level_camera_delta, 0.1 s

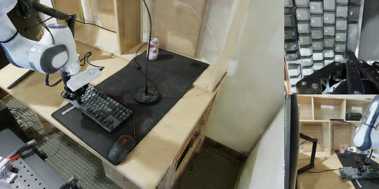R -286 590 632, 0 100 0, -64 0 -76, 1. Camera 614, 0 66 75, 100 0 0

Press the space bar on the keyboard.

R499481498500500501540
